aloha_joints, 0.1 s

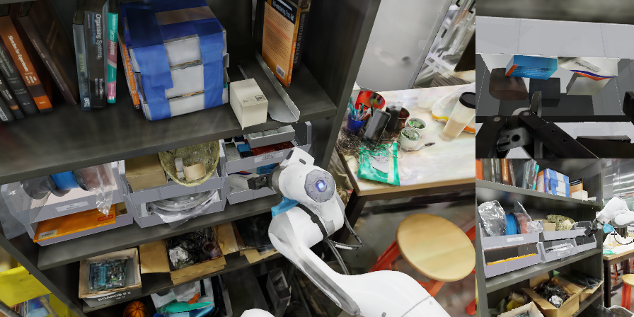R joints 47 -78 -78 -146 -81 138 12, 487 -223 509, 68 8 -73, -8 100 3, 84. Camera -108 35 1329, 63 -18 -75, -28 -96 0
[0.817, -1.363, -1.361, -2.544, -1.409, 2.405, 0.212, 0.95]

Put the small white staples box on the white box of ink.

[0.857, -1.370, -1.399, -2.517, -1.393, 2.412, 0.171, 0.95]
